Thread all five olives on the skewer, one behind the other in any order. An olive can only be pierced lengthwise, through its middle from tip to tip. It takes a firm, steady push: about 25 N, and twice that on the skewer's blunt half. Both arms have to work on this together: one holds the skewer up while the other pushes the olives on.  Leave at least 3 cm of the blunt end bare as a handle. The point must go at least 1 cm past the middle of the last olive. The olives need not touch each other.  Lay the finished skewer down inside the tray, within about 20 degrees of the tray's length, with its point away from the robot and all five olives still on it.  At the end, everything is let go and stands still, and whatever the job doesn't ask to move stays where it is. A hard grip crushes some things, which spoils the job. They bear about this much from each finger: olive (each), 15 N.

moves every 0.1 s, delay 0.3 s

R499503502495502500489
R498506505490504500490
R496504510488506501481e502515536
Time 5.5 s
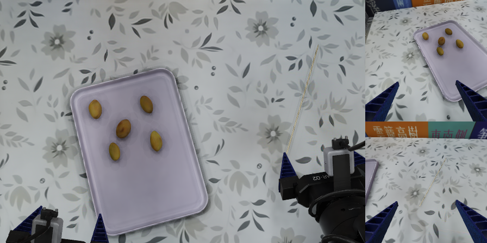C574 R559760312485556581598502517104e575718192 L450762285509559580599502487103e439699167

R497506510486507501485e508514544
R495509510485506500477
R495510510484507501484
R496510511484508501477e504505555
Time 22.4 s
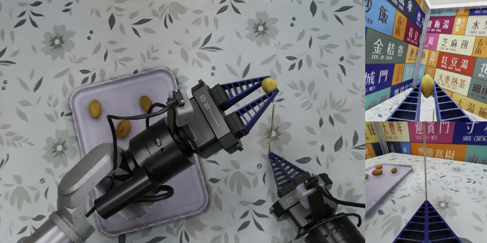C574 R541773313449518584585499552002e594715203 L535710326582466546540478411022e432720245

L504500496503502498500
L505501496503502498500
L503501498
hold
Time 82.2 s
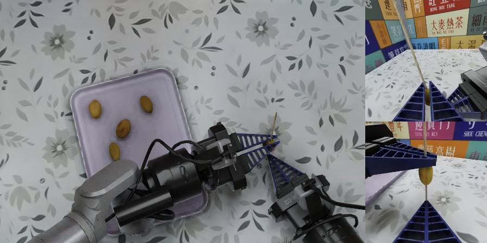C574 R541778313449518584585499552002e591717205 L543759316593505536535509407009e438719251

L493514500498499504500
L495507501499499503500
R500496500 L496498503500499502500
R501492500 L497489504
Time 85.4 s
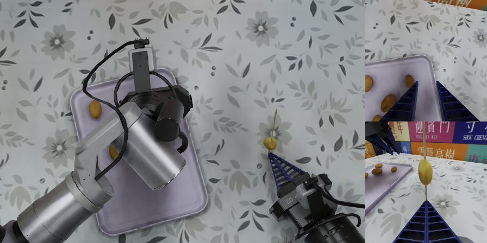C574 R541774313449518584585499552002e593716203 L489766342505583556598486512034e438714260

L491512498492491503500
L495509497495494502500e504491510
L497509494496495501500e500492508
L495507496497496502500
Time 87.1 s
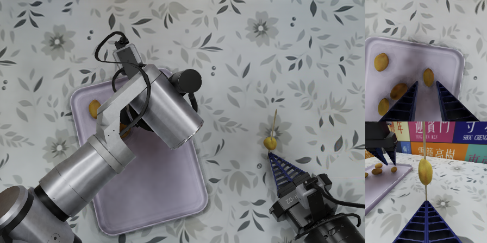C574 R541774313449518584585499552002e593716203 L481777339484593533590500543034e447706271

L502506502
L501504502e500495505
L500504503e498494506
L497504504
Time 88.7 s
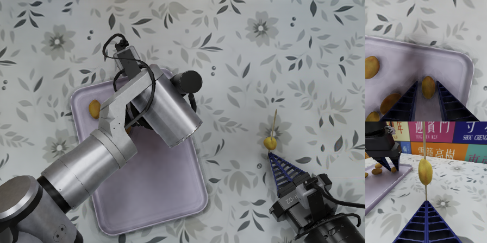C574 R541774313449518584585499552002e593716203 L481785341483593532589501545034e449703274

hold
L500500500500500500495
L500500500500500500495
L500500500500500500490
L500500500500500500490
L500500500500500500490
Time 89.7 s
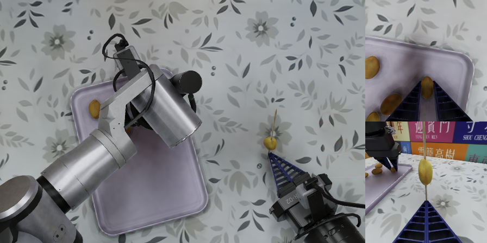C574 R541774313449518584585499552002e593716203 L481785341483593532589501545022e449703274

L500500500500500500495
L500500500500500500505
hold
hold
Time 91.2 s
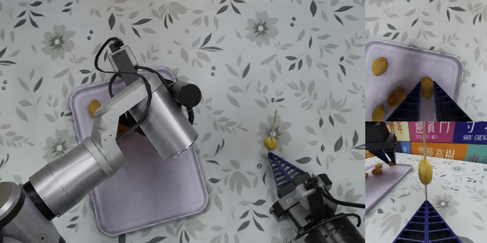C574 R541774313449518584585499552002e593716203 L481776341485589543588493547022e442705271

L515466488518502498500
L517467487518504499500
L517468486517505499500
L519469486517506499500
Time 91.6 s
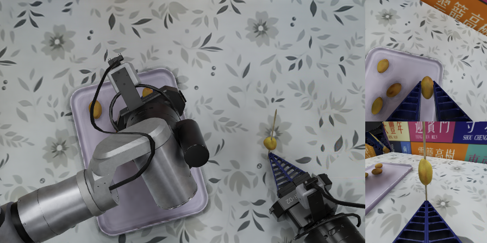C574 R541774313449518584585499552002e593716203 L485760339488575565588477543022e434709265

L519470486517507500500e499511484
L519473485516508501500e499512483
L521475485515509500500
L522476487515511500500
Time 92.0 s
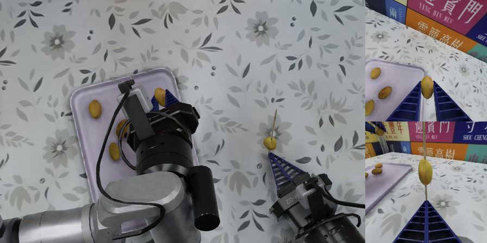C574 R541774313449518584585499552002e593716203 L491746334493554584590467529022e432711261

L521477487515511500500
L520479487514512500500
L521479488513513500500e490500492
L520480490513513501500e489499493
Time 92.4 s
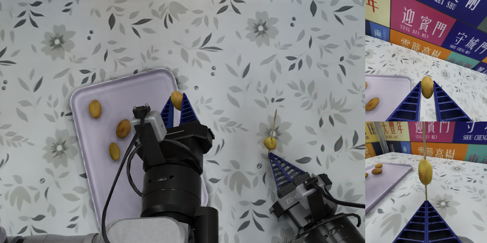C574 R541774313449518584585499552002e593716203 L499735329505533594593463508022e430713257

L520482489513513500500
L520483490512513500500
L521484491512514500500
L521485493512514500500
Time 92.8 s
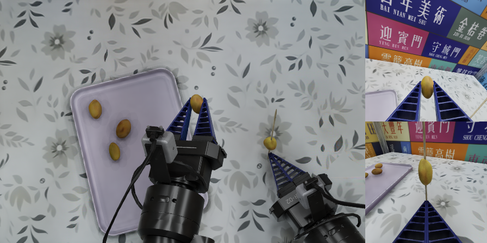C574 R541774313449518584585499552002e593716203 L507725325522513597592464484022e426713255

L520487494512514500500
L521486495512515499500
L521488495512515499500
L521489496512514499500
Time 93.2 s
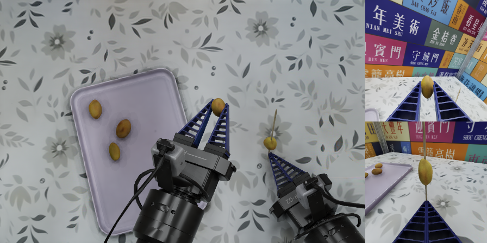C574 R541774313449518584585499552002e593716203 L516718322541495591586468460022e422709257

L522491497511514499500
L521494499510514499500
L518497501509512500500e505496508
L514498502507509500500e506498506
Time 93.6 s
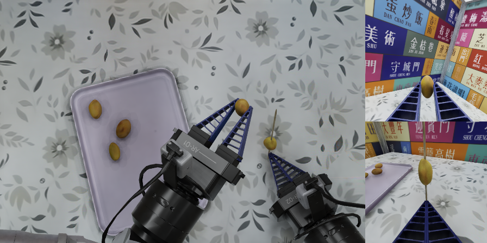C574 R541774313449518584585499552002e593716203 L525712320559478578574475437022e420705261

L511500502504506499500
L510503502503505499500
L509505501503504500500
L508503501503503500500
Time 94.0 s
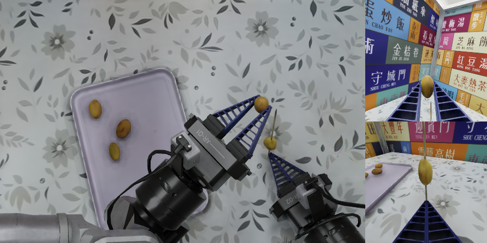C574 R541774313449518584585499552002e593716203 L531710320569468565563482424022e422703264

L507502500502503499500
L506502501502503499500
L506503501502503500500
L505502501
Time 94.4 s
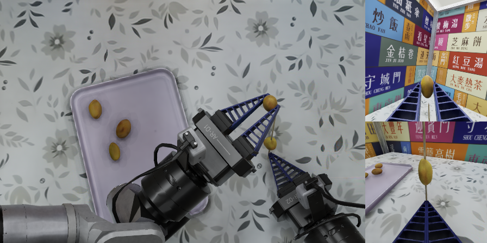C574 R541774313449518584585499552002e593716203 L535711321572465559558485420022e425703267

L503501500
L502500499
L501500499
hold
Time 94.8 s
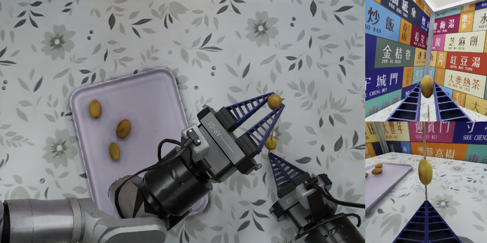C574 R541774313449518584585499552002e593716203 L536712321574464557556486418022e427703268

hold
L502501500
L504503502499501500500
L502505501
L501506500
L500504499
L500505500
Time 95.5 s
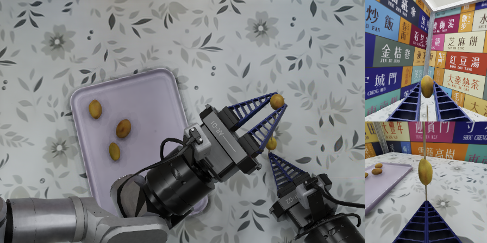C574 R541774313449518584585499552002e593716203 L537713321574464556555485418022e428703268

L500506499
L500507499
L500507499
L500507500
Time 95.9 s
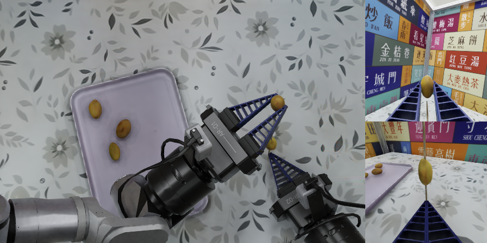C574 R541774313449518584585499552002e593716203 L538714321575464556555486418022e429704268

L500507499
L500505499
L500505499
L500506499
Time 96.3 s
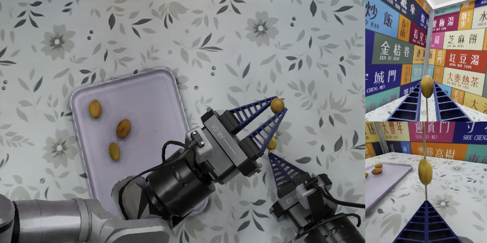C574 R541774313449518584585499552002e593716203 L538717321575464556555486418022e430705268

L500507499
L500507499
L500507499
L500507499499500501500
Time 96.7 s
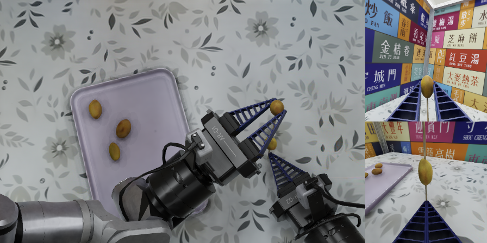C574 R541774313449518584585499552002e593716203 L538719321575464556555486418022e431705268

L500508499
L500510498
L500511498498500502500
R499498501 L500512498498501502500
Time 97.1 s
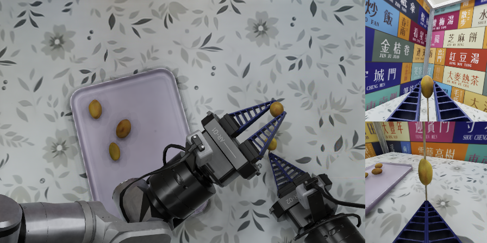C574 R541774313449519584585499552002e593716203 L538720320575464556555486418022e432706267

R499498501 L500500500500500500500
R498497501 L500500500
R499497501
L500503500
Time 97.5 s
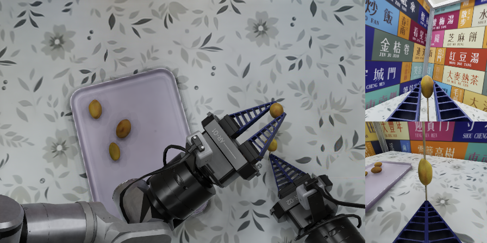C574 R542775312449519584585499552002e593716203 L538721320575464556555485418022e432706267

L500503500
L500503500
L500499501499500500514
L500495502500500500506
L500488504497501505500
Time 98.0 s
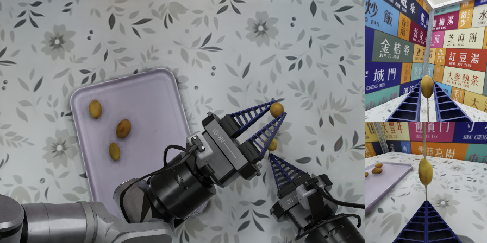C574 R541774312449519584585499552002e593716203 L538720320574463556555486418022e432706267

R501503499 L501484507493502510500
R501503499 L502479505492503510500
R501503499 L503478505492503511500
R501503499 L502484502492504511495
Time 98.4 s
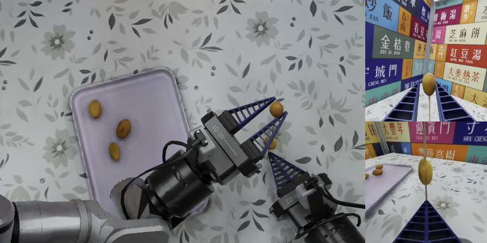C574 R541773313448518584585499552002e593716203 L538720322577472557556485418029e429703268

L502489499492504511495
L501495498492503512490
L502493497492503511490
L502494498496502506490
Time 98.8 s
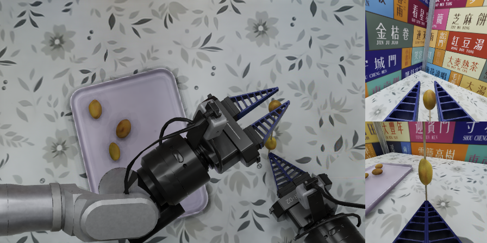C574 R541774313449518584585499552002e593716203 L539716324582495557555484418025e421693272

L502493499501502501492
L500502499501500500495
L499505501
L500509499500500501500
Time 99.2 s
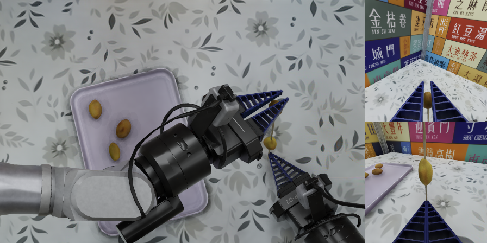C574 R541774313449518584585499552002e593716203 L539715323584510554555483418012e419681278

L499512497499501501500
L499513496498501501500e498508495
R499497501 L499515495497500502500
R498495502 L499513495497500501500
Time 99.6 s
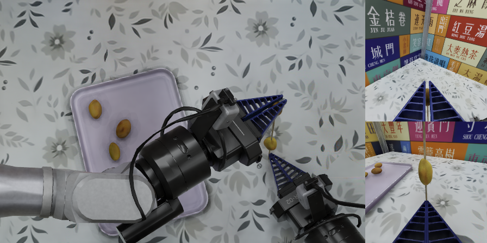C574 R542775312449519584585499552002e593716203 L539717323584510554554484418008e419683277

R497494503 L499512494
R498494503 L499512495497501501500
R498494503 L499511495497501502500
R498494503 L499511495
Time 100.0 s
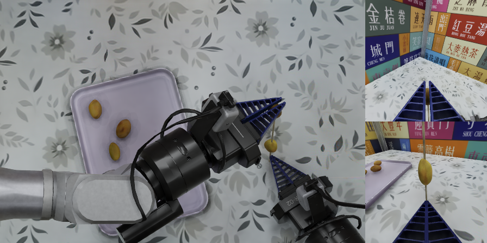C574 R542776312449520584586499552002e593716203 L539719322584511554555484418008e419684276

R498495503 L499511495
R498496502 L498512495
R498496502 L498512495
R499497501 L498513495
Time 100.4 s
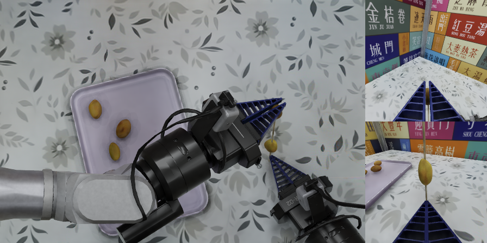C574 R542776312449520584585499552002e593716203 L539719322584511553554483418008e419685276

R499498501 L498513495
R499498501 L498514495
L498514495
L498514495497500501500
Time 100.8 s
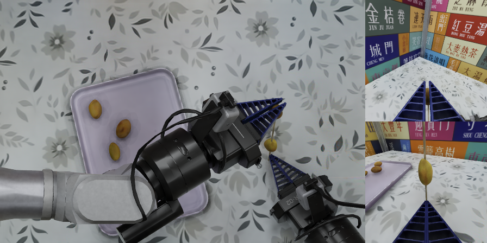C574 R542775312449520584585499552002e593716203 L539719322584511553554484418008e419685276

L498514495497500501500
L498515496497501501500
L498515496497501501500
L498515495497500502500
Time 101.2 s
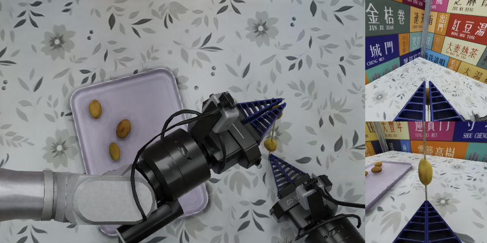C574 R542775312449520584585499552002e593716203 L539719322584510553554484418008e419685276

L498515494497500502500
L499515494497501502500
L499515494496501502500
L498516494496501502500
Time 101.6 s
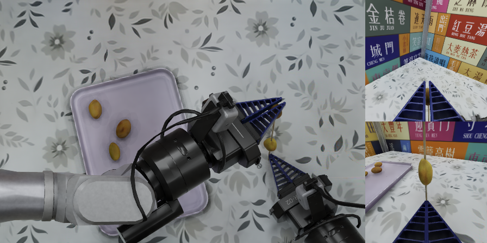C574 R541775312449519584585499552002e593716203 L539720323584510554555484418008e419686276

L498516493497501502500
L499516493497501502500
L499516494497501502500
L498516494496501502500
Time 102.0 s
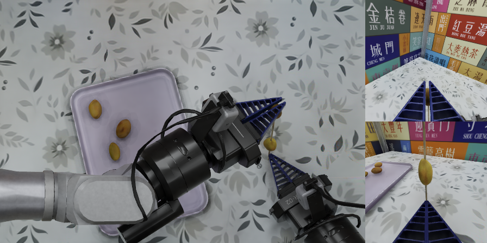C574 R541775312449519584585499552002e593716203 L539720323584510554555484418008e419686276

L498516494496501502500
L498516494497501502500
L498516494497501501500
R501502500 L498517494496500501500
